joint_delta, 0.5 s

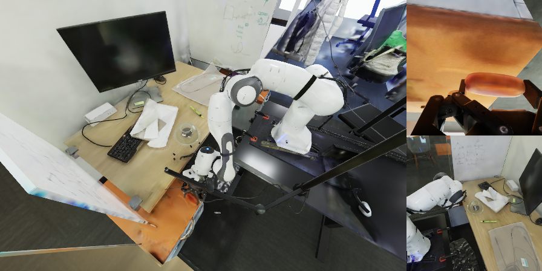R joints 27 78 27 -105 -24 198 -45, 278 578 -124, -7 58 -81, -99 -12 0, 84. Camera 119 695 801, 31 -48 -82, -83 -55 0

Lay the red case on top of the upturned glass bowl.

R496492498487498502500459
